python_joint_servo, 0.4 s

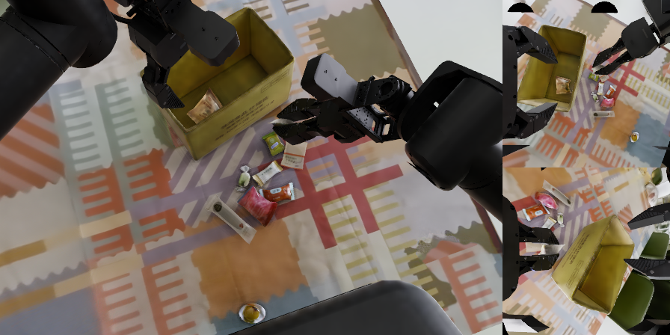R joints -2 -40 10 -139 -16 77 37, 406 -151 81, 36 49 -79, 79 -61 -1, 21. L joints -88 17 -86 -71 1 -6 -86, 484 -24 182, -5 -16 -99, -49 86 -12, 90. Camera 151 2 793, 27 -9 -96, -33 -94 0
right.servo_j([-0.031, -0.702, 0.177, -2.421, -0.284, 1.336, 0.652])
right.gripper.move(0.021)
left.servo_j([-1.538, 0.297, -1.508, -1.238, 0.024, -0.108, -1.501])
left.gripper.move(0.090)

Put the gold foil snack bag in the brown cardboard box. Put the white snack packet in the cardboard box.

right.servo_j([-0.308, -0.763, 0.158, -2.512, -0.392, 1.558, 0.780])
right.gripper.move(0.019)
left.servo_j([-1.531, 0.379, -1.561, -1.507, 0.113, -0.083, -1.566])
left.gripper.move(0.085)
